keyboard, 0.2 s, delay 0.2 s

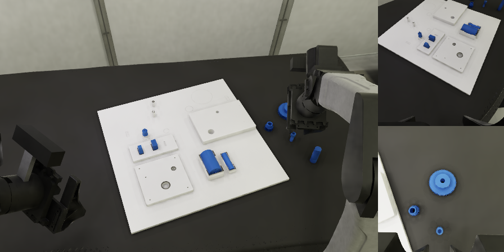R 258 646 555, 5 84 54, 100 0 -9, 31. L -235 591 333, 48 66 58, 78 -2 -63, 73. Camera 711, -1 75 66, 100 1 0

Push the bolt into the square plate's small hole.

R> x1
